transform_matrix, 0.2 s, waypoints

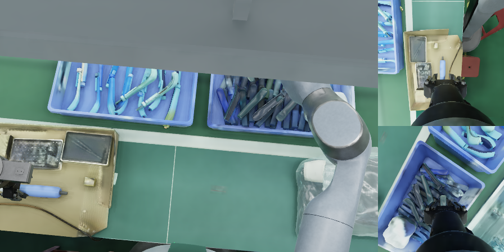R 662 -161 51, 2 -3 -100, 84 54 0, 25. L 229 454 127, 0 4 -100, -100 -2 0, 48. Camera 115 -4 1154, 31 3 -95, 10 -99 0
right matrix: -0.540 0.841 0.018 0.662 0.841 0.541 -0.030 -0.161 -0.035 -0.001 -0.999 0.051; gripper: 0.025
left matrix: 0.023 -1.000 -0.003 0.229 -0.999 -0.023 0.036 0.454 -0.036 0.002 -0.999 0.127; gripper: 0.048

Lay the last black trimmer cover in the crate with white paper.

right matrix: -0.537 0.843 0.018 0.662 0.843 0.537 -0.034 -0.163 -0.038 -0.003 -0.999 0.037; gripper: 0.000
left matrix: 0.022 -1.000 -0.003 0.229 -0.999 -0.022 0.036 0.454 -0.036 0.003 -0.999 0.127; gripper: 0.049
